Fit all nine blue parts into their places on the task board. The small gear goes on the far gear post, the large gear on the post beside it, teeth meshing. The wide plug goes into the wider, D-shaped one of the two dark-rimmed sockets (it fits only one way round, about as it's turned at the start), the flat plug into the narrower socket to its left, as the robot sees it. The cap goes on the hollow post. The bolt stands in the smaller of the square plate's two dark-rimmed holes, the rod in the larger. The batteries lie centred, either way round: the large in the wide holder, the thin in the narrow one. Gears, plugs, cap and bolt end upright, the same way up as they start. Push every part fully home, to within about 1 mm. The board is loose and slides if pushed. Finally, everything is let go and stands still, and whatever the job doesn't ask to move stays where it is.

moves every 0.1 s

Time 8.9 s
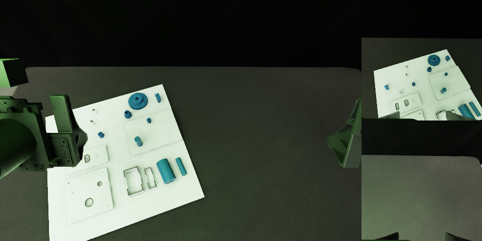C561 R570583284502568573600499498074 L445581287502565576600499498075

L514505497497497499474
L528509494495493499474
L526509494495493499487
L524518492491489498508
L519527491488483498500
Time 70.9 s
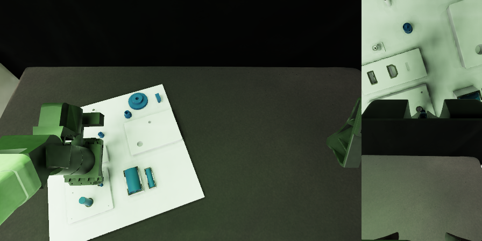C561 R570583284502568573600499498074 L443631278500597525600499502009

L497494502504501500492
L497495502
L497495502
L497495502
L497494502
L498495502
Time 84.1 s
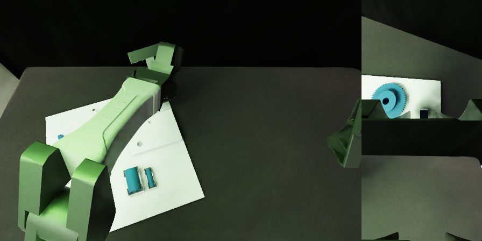C561 R570583284502568573600499498074 L477635344473572564592500539040

hold
hold
hold
hold
L501500499500500499461
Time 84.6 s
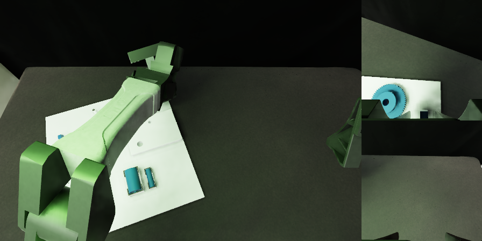C561 R570583284502568573600499498074 L477634344473572564592500538033

L501500499500500499461
L501500499500500499475
L501499499500500499491
L501499499500500499492
L501499499500500499492
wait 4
L497488495
L493476491499500498492
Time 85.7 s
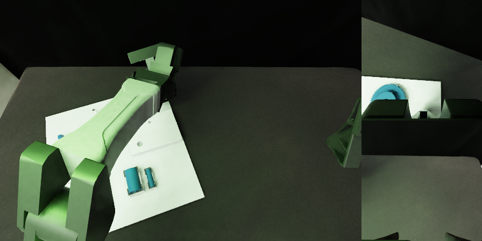C561 R570583284502568573600499498074 L477635344474572564592500538010

L483472480498501496492
L475469472497501494492
L471465471499501492492
L471465477502501492492
L474468478503502492492
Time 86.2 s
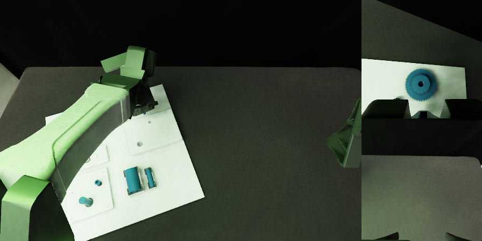C561 R570583284502568573600499498074 L465631331479580557592496540010

L477473478504504493492
L477477478504504494492
L476479479504504494492
L474479481505504494492
L473480481506504494492
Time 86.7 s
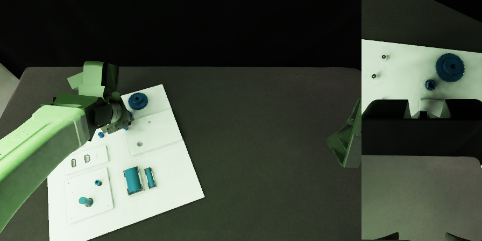C561 R570583284502568573600499498074 L454630317487584553591489539010

L473482481506504495492
L474483481505504495492
L475486482505504496492
L474488481505504495492
L475490482505504496492
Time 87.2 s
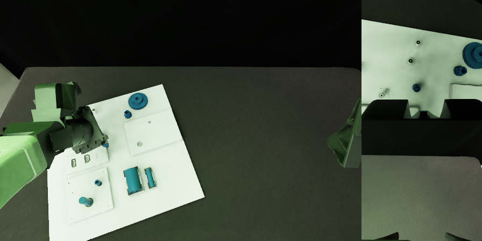C561 R570583284502568573600499498074 L441631304494586551590482540010

L482488490505504498492
L486488495506505499492
L488489498507505501492
L489490497506504501492
L487490498506502502492
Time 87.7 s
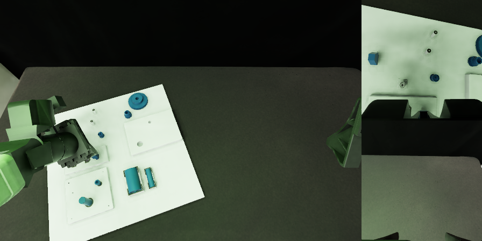C561 R570583284502568573600499498074 L436632297500586551590478538010

L487489501506502502492
L487491500505501504492
L486492499504501504492
L487493499503501504492
L487494498502501504492
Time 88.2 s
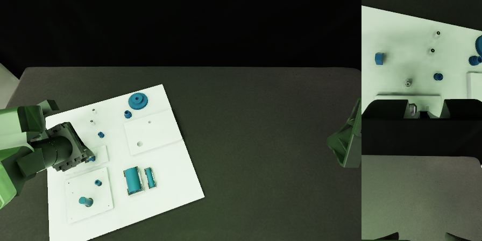C561 R570583284502568573600499498074 L434632296502584554590475536010

L487495497502500504492
L490495498502500504492
L491495498501500504492
L492495499500500505492
L492495500500500505492
L492495500500500504492
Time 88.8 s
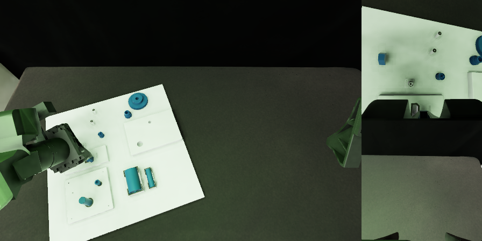C561 R570583284502568573600499498074 L433632295502583555590474535010

L492495500500500504492
L493495500500499504492
L494495500500499503492
L496495501
L498495502
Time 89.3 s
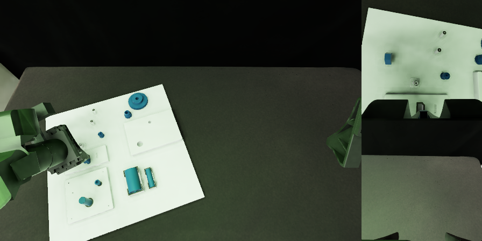C561 R570583284502568573600499498074 L431632294499584554591478536010

L500494504
L501494505
L501494506
L501495505
L501497503
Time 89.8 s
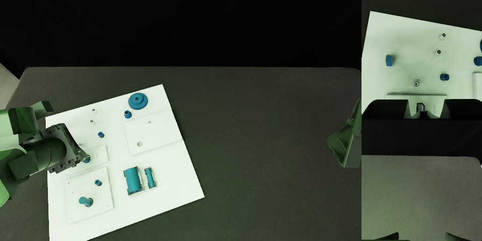C561 R570583284502568573600499498074 L430631295498584554591478536010

L501499502
L501500502
L501500502
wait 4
L501502502506499502492
L501505503512498504492
L501506501510498504492
L500507499506498503492
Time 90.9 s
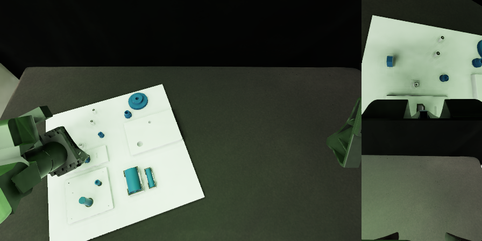C561 R570583284502568573600499498074 L430632295497579561591477535010

L500503503504499502492
L500503501
L501506497
L502507494
L502507494
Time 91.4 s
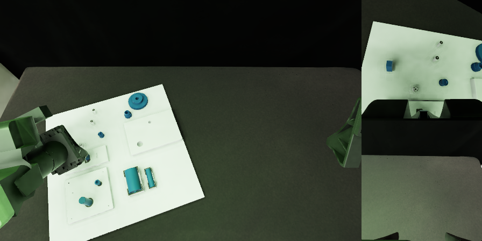C561 R570583284502568573600499498074 L430632296495577564591477535010

L502504496
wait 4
L498501498
L496501498499499500492
L494501497
L493502497
L494502497
L494502497
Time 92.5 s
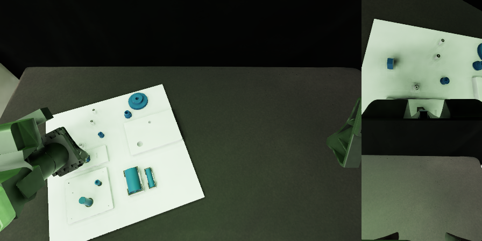C561 R570583284502568573600499498074 L430633296494577563591477535010

L494502498
L494502499
L494502500
L495503501
L497503503498502502492
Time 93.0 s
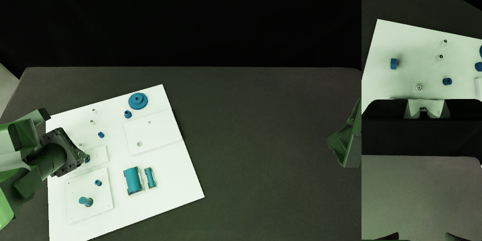C561 R570583284502568573600499498074 L429633296494577563590477536010

L498504505498502504492
L498504505498502504492
L497504505498502503492
L497503505498502503492
L497503505498501502492
L497503504498501502492
